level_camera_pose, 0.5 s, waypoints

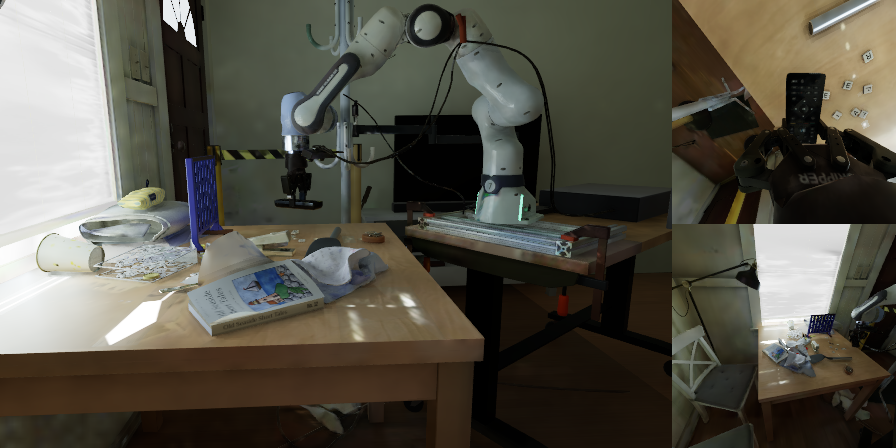R -128 193 1379, 0 100 0, -50 0 -86, 55. Camera 278, 0 19 98, 100 1 0
R468548595500600500450500414055

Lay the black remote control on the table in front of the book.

R469546594501600500449501414015
